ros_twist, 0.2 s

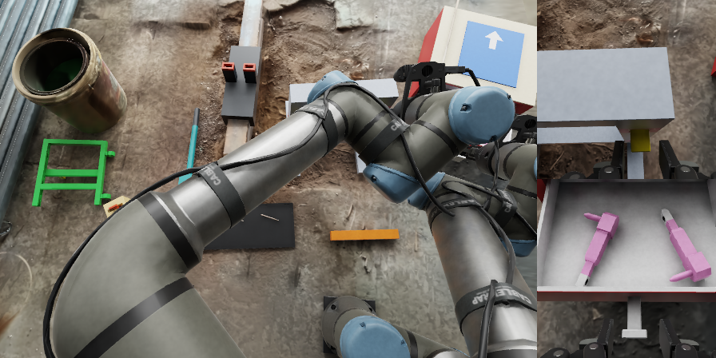R 460 -527 135, 47 -14 -87, -27 -96 0, 41. L 503 -285 224, 49 6 -87, 11 -99 -1, 32. Camera 159 -57 831, 27 6 -96, 8 -100 -4

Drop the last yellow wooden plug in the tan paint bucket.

right_twist: {linear: {x: 0.001, y: 0.002, z: 0.008}, angular: {x: 0.00, y: 0.00, z: 0.00}}
right_gripper: {position: 0.041}
left_twist: {linear: {x: 0.003, y: 0.001, z: -0.002}, angular: {x: 0.00, y: -0.01, z: 0.01}}
left_gripper: {position: 0.029}
